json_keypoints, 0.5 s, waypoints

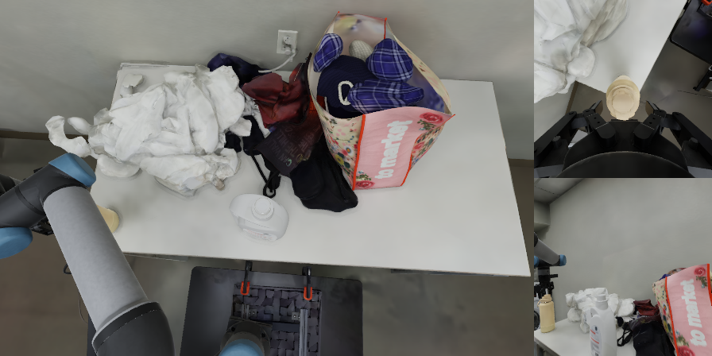R 289 554 249, 0 0 -100, -86 -51 0, 85. Camera 236 -24 1046, 29 5 -96, 18 -98 0
{"arm": {"points": [288.9, 554.2, 369.0, 333.9, 581.0, 249.0, 244.0, 527.1, 249.0]}}

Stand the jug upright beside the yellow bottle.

{"arm": {"points": [308.7, 439.9, 431.8, 355.4, 464.7, 312.0, 262.4, 416.2, 311.6]}}
